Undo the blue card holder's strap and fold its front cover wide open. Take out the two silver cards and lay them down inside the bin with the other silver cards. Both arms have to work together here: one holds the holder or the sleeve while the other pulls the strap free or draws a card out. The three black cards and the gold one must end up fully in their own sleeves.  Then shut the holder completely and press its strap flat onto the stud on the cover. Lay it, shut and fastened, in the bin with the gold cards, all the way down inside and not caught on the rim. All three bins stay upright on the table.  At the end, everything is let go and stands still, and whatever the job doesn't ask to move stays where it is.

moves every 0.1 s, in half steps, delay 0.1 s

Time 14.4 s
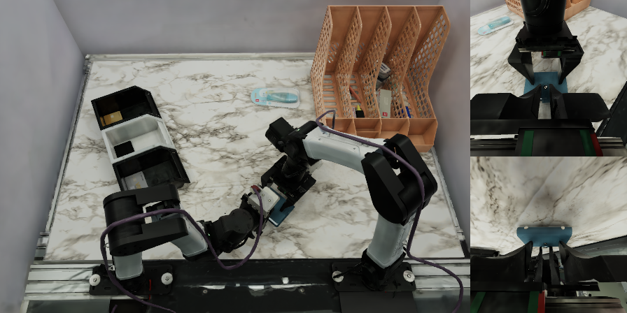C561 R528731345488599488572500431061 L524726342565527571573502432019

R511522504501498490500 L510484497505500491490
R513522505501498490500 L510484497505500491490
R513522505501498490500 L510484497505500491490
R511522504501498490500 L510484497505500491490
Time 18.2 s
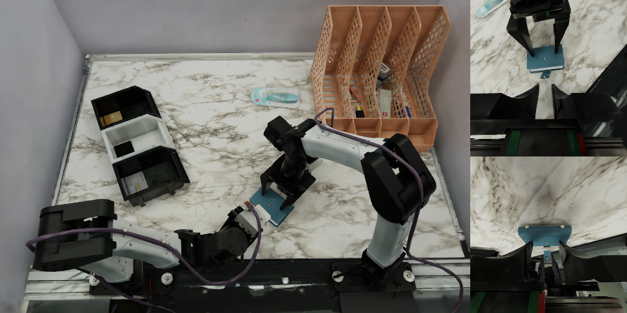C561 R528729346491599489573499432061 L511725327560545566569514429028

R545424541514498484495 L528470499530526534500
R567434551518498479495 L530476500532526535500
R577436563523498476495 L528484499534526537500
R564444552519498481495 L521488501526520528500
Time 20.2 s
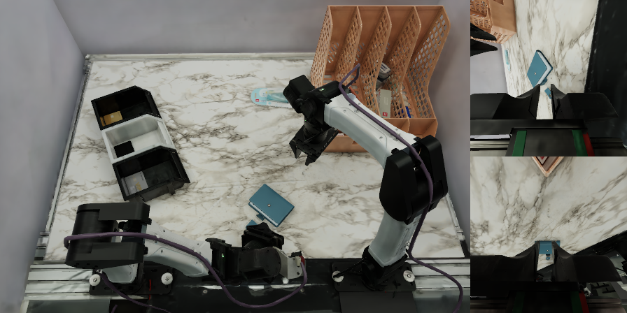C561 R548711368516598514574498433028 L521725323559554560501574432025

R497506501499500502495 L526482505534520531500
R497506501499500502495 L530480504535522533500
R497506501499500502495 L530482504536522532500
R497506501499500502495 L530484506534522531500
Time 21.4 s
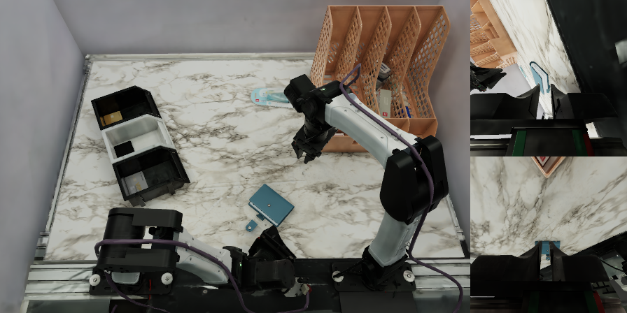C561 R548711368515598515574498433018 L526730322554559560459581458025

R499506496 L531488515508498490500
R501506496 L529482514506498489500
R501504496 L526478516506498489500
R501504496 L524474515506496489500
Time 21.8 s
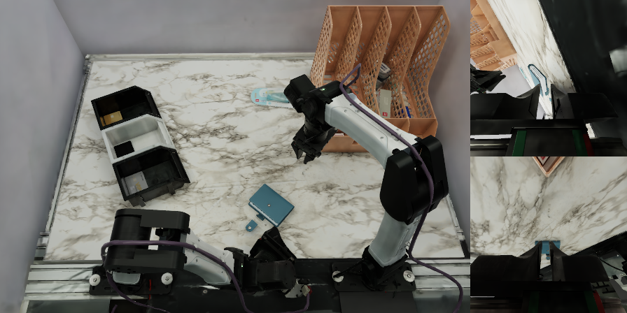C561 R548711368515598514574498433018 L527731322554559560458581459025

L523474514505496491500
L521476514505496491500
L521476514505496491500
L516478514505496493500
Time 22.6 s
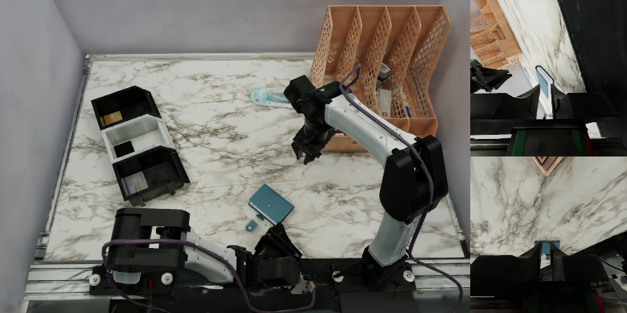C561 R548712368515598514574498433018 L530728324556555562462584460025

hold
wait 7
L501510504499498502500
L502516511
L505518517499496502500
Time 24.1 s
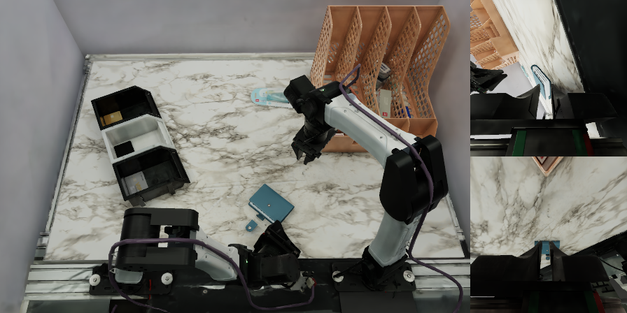C561 R548712368515598514574498433018 L529732327553556564461583460025

L524494517498502495500
L520486509497504497500
L518478504497504497500
L518466504497504497500
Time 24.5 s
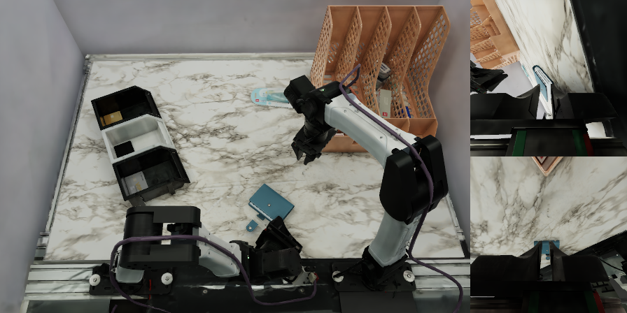C561 R548712367515598514574498433018 L530731329552555565462584460025

L516458503
L516448510
L516438514496502494500
L518434521496502494506
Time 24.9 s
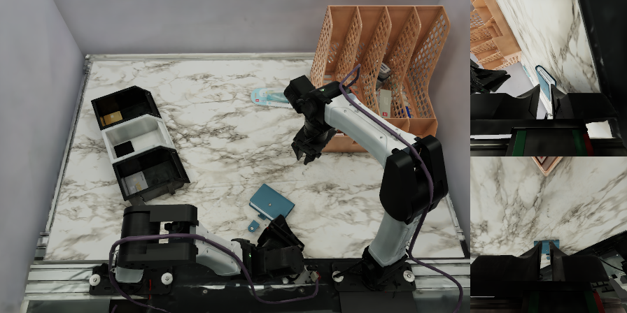C561 R548712367515598513574498433018 L531729330552555565461583460025

L519438524497502497506
L520440526496502499514
L522444527496504499510
L525444530496504499518
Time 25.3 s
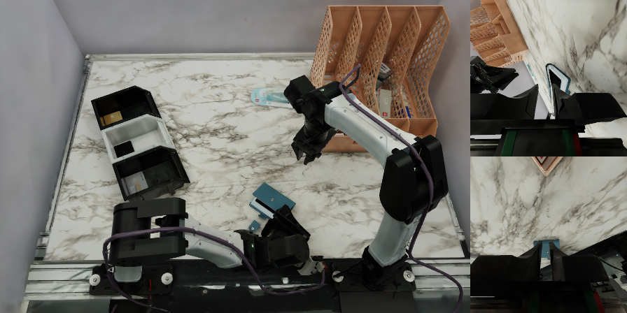C561 R548712367515598513574498433018 L534722334553554565463584460035

L528442535496504499512
L535448540496506499512
L538456543496506499505
L540472544496506499500
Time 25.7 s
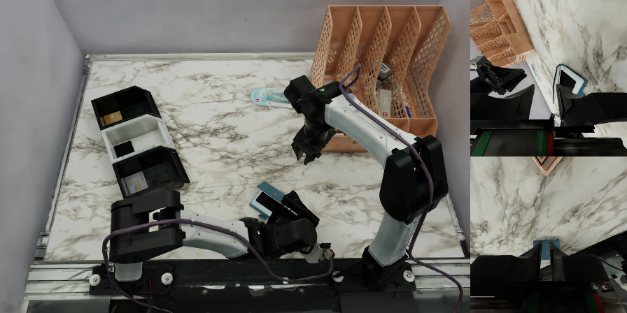C561 R548712367515598513574498433018 L538716340552554566464584459052

L542488544497506501500
L545510541497506503500
L543522541496506505500
L544528539495506502500
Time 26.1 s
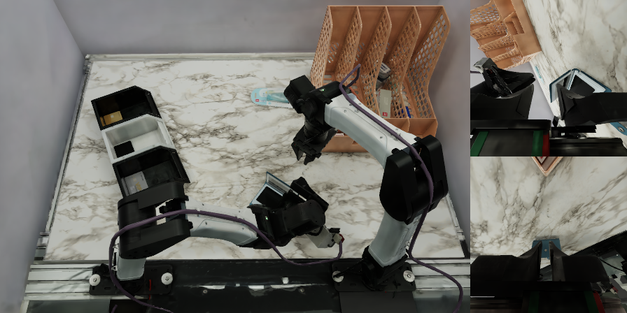C561 R548712367515598513574498433018 L543714347553554566465584460054

L544528537496506501500
L541532534497506497500
L541536529498506495500
L535538521498506493500
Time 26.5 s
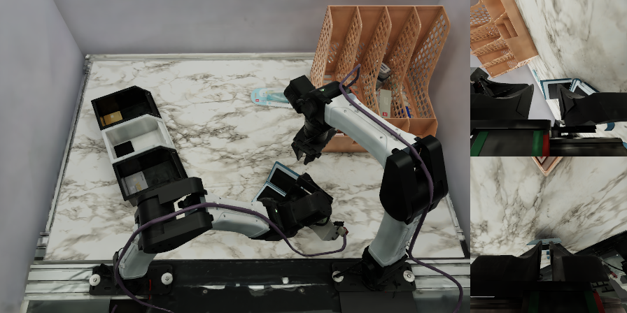C561 R548712367515598513574498433018 L547720353551556566462583459054

L535536516498506493500
L528516510499506491500
L525498507499506491500
L503474486497506490486
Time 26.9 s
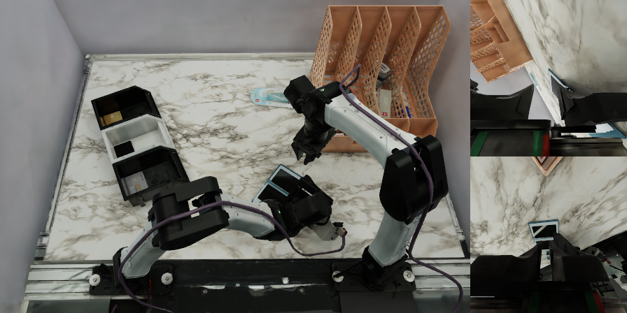C561 R548712367515598513574498433018 L549727355551556565460582460054

L480460467496504492486
L462448451496504492489
R488506487 L445446438498504493500
R475514474 L442450429497502490500
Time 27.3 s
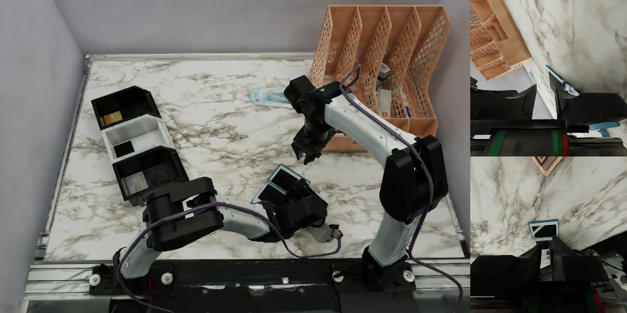C561 R548712367515598513574498433018 L546726352551557564460582460040

R466520465 L434470428498500493500
R453520460 L427490430498498495500
R446516462508502503500 L426498434498496495500
R452508473509504503500 L443494446497496490500
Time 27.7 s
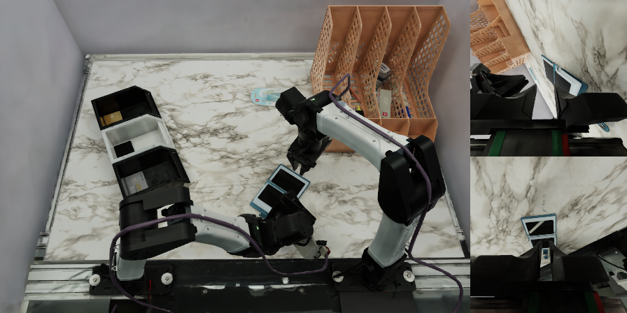C561 R544716361518598509576493435018 L536723341553557563458582461040

R460508482511506504500 L453492454498494489500
R467508491513506507500 L462494463498494487500
R473510493511506506500 L463498466498494489500
R476506496511504506500 L466498469497496490500
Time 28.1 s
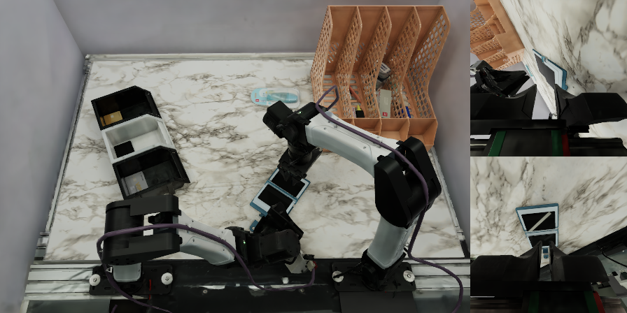C561 R539720355518598509576492435018 L529725334553557563458582461040

R477504500511504506500 L479492482498496489500
R480506503511504506500 L489486490498496489500
R482508502511504504500 L495484496498496489500
R484508503509504503500 L495486496497496490500
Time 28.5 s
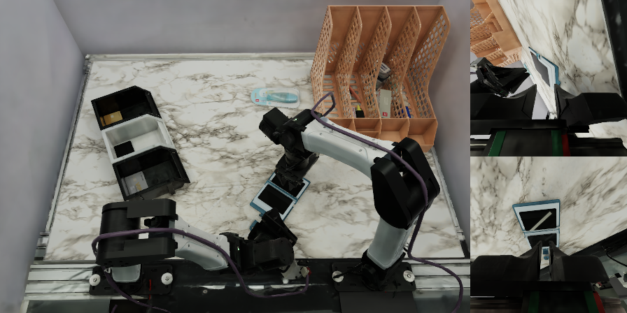C561 R538723354518598510575493435018 L526726332553556564459582461040

R483508505509502503500 L496486494497496490500
R485508505509502503500 L496486494498496493500
R487508506509502503500 L496488494498498493500
R490504505508502503500 L497494497
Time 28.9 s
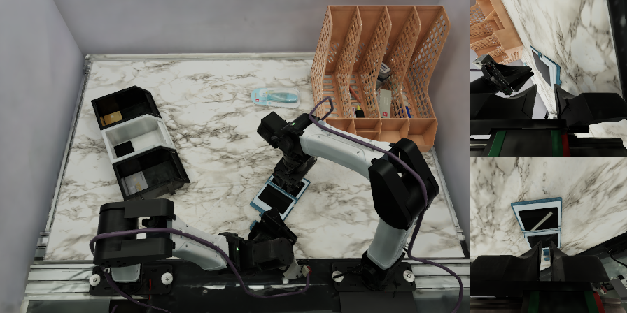C561 R536725353517598510575494434018 L526724331554555564462583460040

R489500507508502503500 L494502498
R490496509508502503500 L498504499
R491496507508502503500
R491496507506502502500
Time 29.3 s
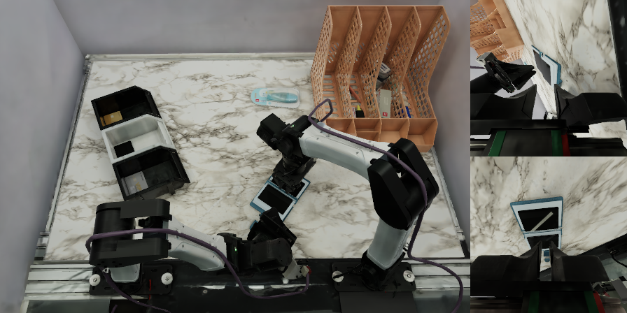C561 R536726353516598511575495434018 L525723331554555564464584459040

R494496506506502502500
R494496506506502500500
R496496505
R499496504
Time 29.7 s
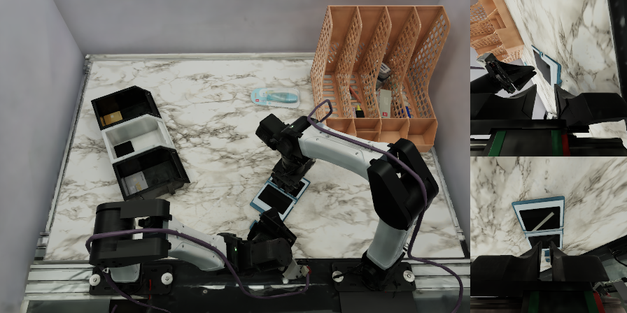C561 R535726353516598512575496434018 L525724331554555564464584459040

R501496504
R501496503
R501496503
R500496500
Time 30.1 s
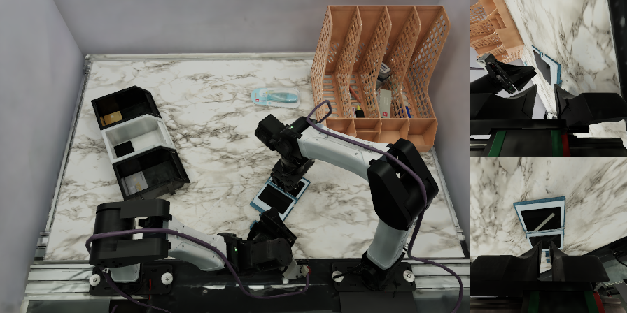C561 R535726353517598514574497433018 L525724331554555564464584459040

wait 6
R501512509499488502500 L512504502499490502500
R503524516499478502500 L520506503499482502500
R502526518499478502500 L523504502500480500500
R500524511498482499500 L516498502501484498500
R502520507496490499500 L503494503501488498500
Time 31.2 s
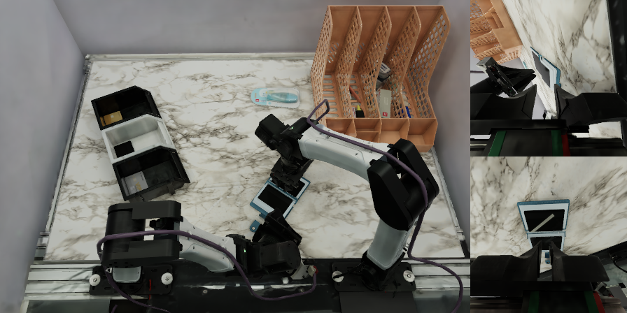C561 R535726355514598516579499438018 L528725331551555566464583458040

R501518503496494499500 L498494506500492500500
R504518501494496498500 L502494505500494500500
R502524501494496498500 L505492504
R504528501494498498500 L505492504
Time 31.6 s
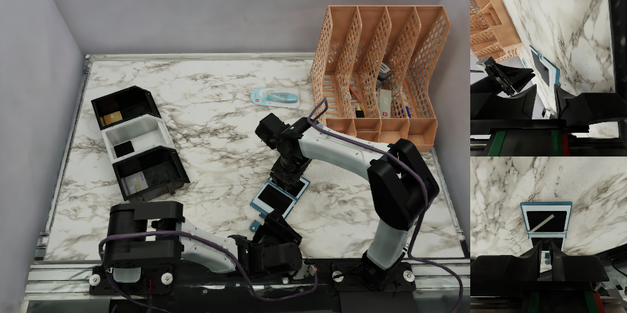C561 R535727355514598517580499441018 L527725331549556567465583457040

R503530499 L505492504
R501528498
R501526498
R499528497
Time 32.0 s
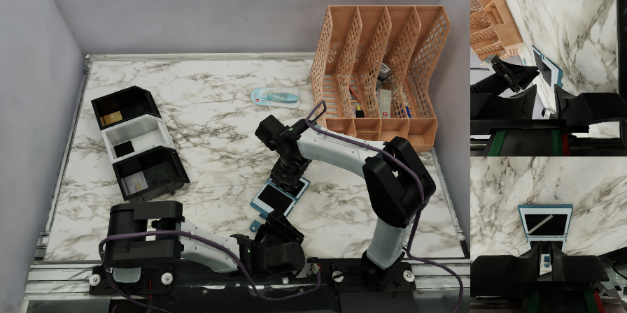C561 R535730355514598516581498441018 L528724331548555568467584456040

R499528497
R499526497
R499526497
R501526498
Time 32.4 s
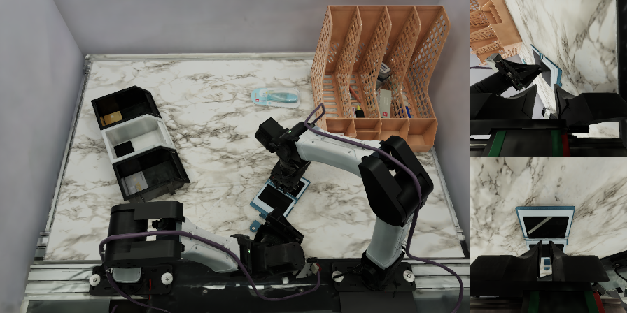C561 R535732355515598516581498441018 L528724331548555568466583456040

R501522498
R501518498
R499512497
R501510498
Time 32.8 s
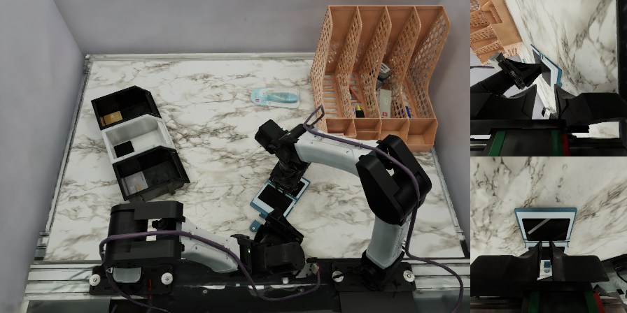C561 R535734356514598517581498441018 L528724331548555568466583456040

R501510496
R501510496
R501510496
R501508496
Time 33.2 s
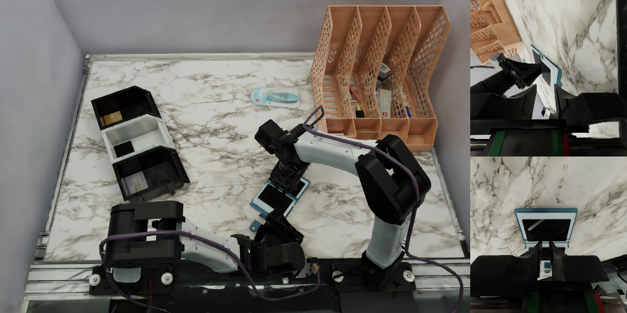C561 R535735356514598516581498441018 L528724331548555568466583456040

R499504496
R499504496
R499504496
R499502496
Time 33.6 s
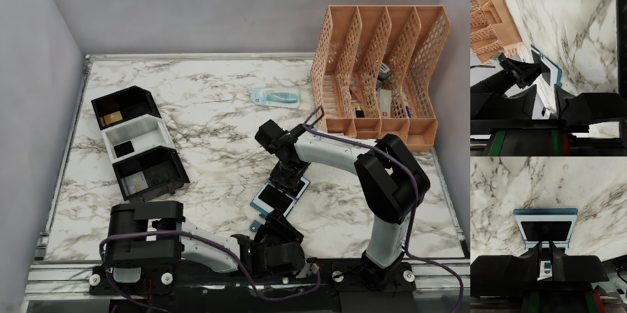C561 R535735356514598516581498441018 L528724331548555568466583456040

R499502496
R501502496
R501502496
R501502496
R501502496
R501502496
hold
R501494496
R503484497
R503476497
R503468499
R498466495
R494464492
R494464492
R496466499
R493466502
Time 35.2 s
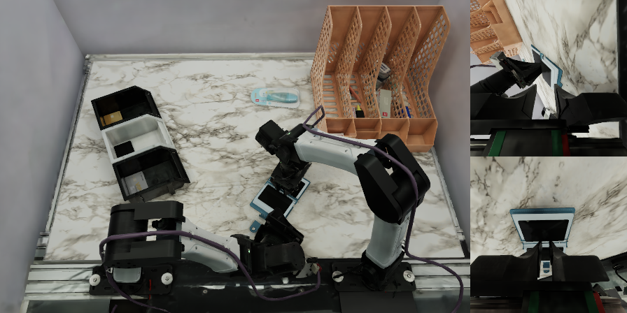C561 R536735354515598513581495441018 L528724331548555568466583456040

R489466507507500505500
R488470509507500505500
R488474511507500505500
R488478511509500505500
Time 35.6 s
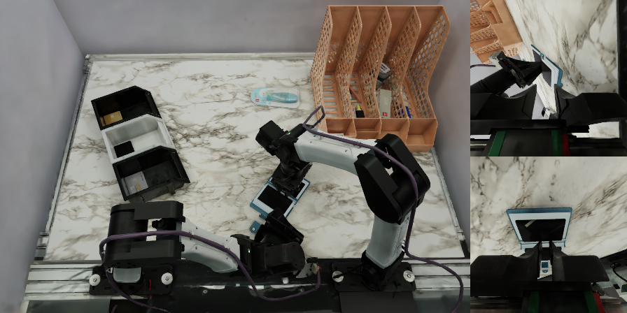C561 R536735354516598512581494441018 L528724331548555568466583456040

R488482511509500505500
R488486511509500505500
R488490511509500505500
R488494509507500505500
R490498509507500505500
R490498509507500505500
R490498509507500505500
R490498509507500505500
R490498509507500505500
R491498507507500505500
R491496507505500504500
R491498507505500504500
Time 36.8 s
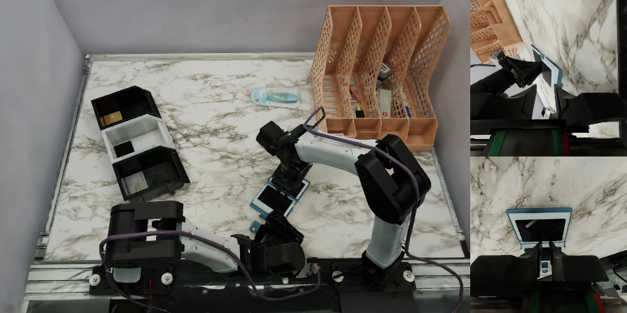C561 R536735354516598513581495441018 L528724331548555568466583456040

R491496507
R491496507
R491498507
R491498507
R493498508
R494498506
R494498506
R494498506
R499498504
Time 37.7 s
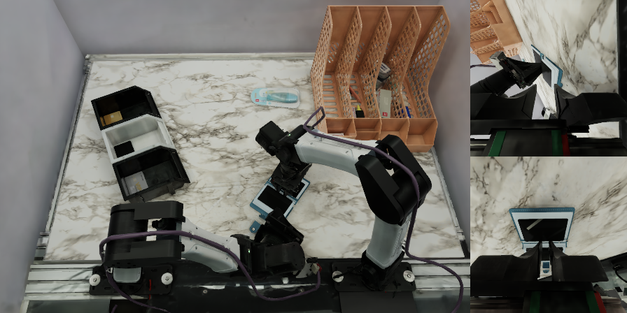C561 R535735355514598516581498441017 L528724331548555568466583456040

R511498493495502496500
R513498492496502494500
R513498492496502494500
R511490493496500494500
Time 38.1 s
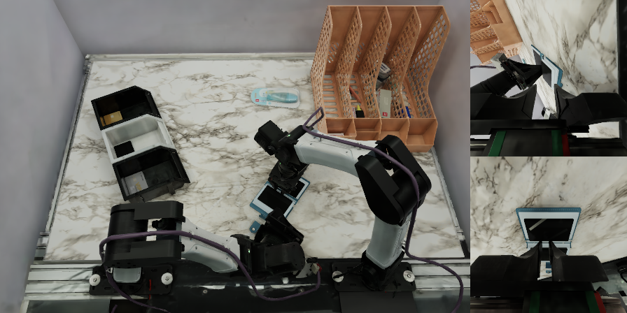C561 R534735356512598517581500441017 L528724331548555568466583456040

R510480495496500494500
R508474496495500496500
R505468498
R502472494
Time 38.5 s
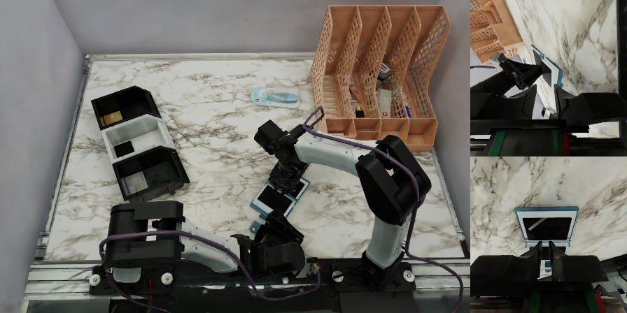C561 R534734355514598516581498441017 L528724331548555568466583456040

R500476487
R500478489
R497478490
R498482493
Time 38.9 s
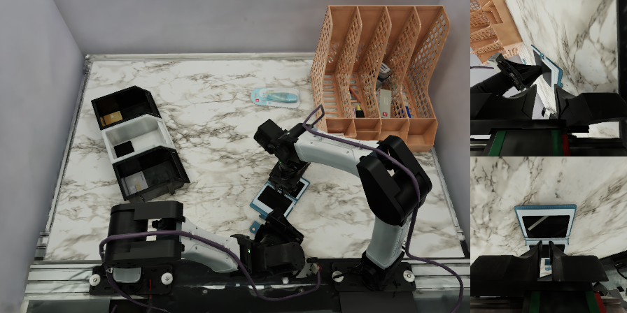C561 R534733354514598515580498440017 L528724331548555568466583456040

R500484494
R500484494
R500484494
R499486496
R498490499
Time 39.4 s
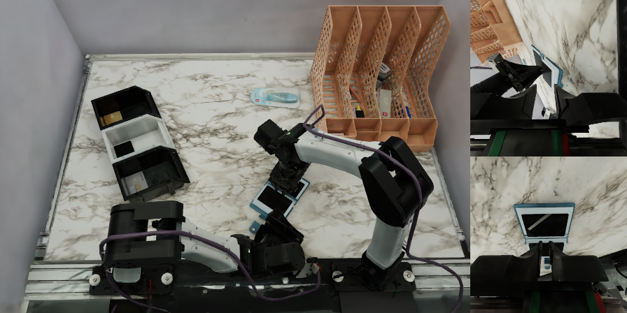C561 R534732354514598515580498441017 L528724331548555568466583456040

R497494503
R499498504
hold
hold
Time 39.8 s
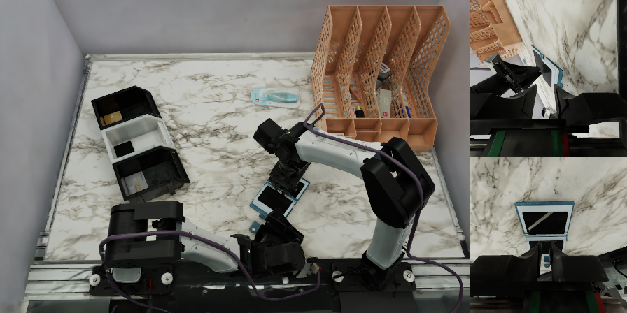C561 R534731354514598515581498441017 L528724331548555568466583456040

hold
R499506502
R500510500
R501514498
R504516495499500497500
R505518493
R507522492497500497500
R507524492
R508528490496500494500
R508528490496500494500
R510526489496500494500
R510526491496500494500
R510526491496500494500
R510526491496500494500
R510526491496500494500
R510526491496500494500
R509522493496500494500
R506514496
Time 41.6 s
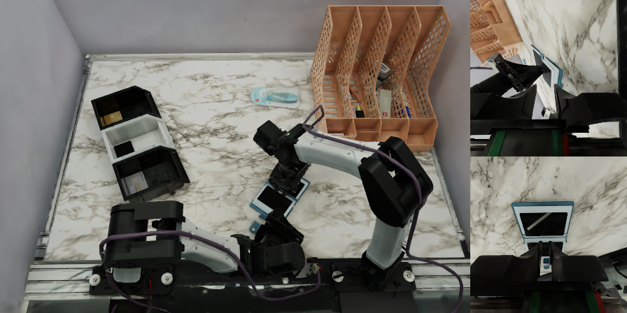C561 R534732353515598514581496441017 L528724331548555568466583456040

R506510496
R506508496
R506508496
R504506495
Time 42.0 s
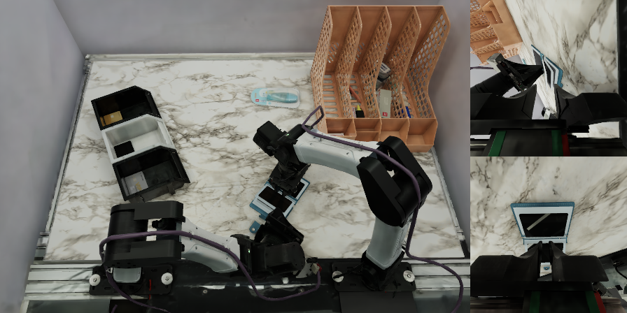C561 R534733353515598514581496441017 L528724331548555568466583456040

R504506495
R504506495
R504506495
R504504495
R504504495
R504504495
R504504495
R504504495
R504504495
R504504495 L504508506500498500510
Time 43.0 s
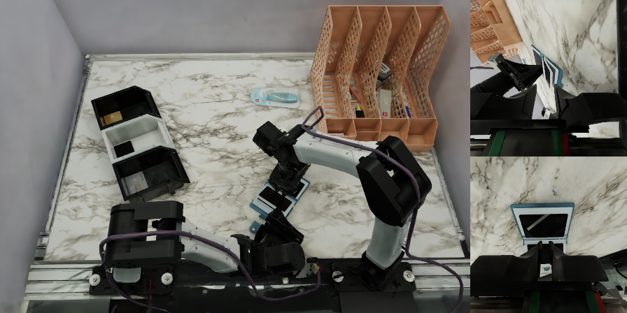C561 R534733353515598514580496441017 L528724331548555568466583456040

R505504493 L509516512500496500510
R503504492 L513520517500498500508
R502504494 L515520522
R503504492 L512514521
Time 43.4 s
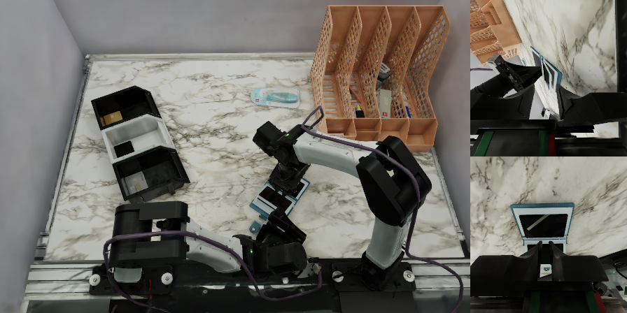C561 R535733353515598515580496441017 L529726332547555568466583456050

R503504492 L510504514
R503504492 L516502516
R503504492 L517502523
R503504492 L521504531
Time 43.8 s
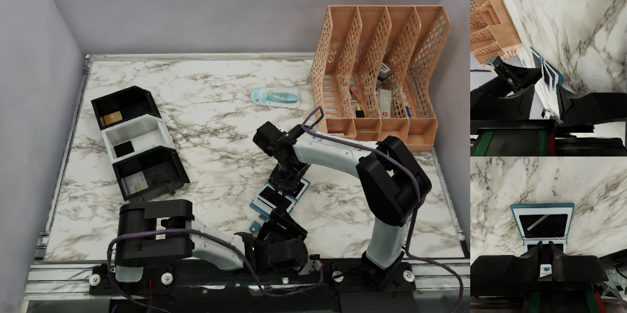C561 R535733353516598515580496441017 L530726334548555569466583456050

R503504492 L522504535
R503504492 L517498525
R503502492 L513490517
R499476496500498500500 L507490511
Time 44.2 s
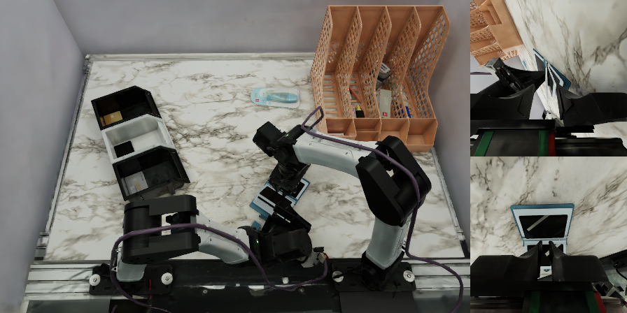C561 R535734353516598515580496441017 L533726338547555569467583456050

R494446498504498501500 L506492508
R497422516508498503517 L499496508
R505406529509498503517 L499498508
R518412564514500509512 L497498508
